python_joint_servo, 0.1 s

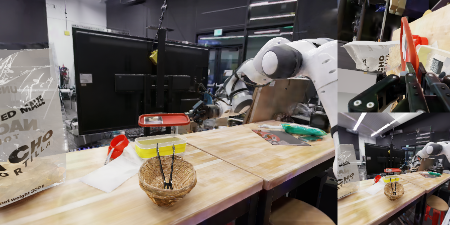R joints -9 29 -20 -98 86 79 129, 659 -21 168, 27 96 -12, 17 -17 -97, 10. Camera -32 604 345, 79 -58 -18, -59 -81 4
arm.servo_j([-0.165, 0.511, -0.352, -1.715, 1.493, 1.383, 2.251])
arm.gripper.move(0.010)

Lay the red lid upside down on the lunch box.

arm.servo_j([-0.240, 0.791, -0.288, -1.353, 1.464, 1.155, 2.424])
arm.gripper.move(0.000)
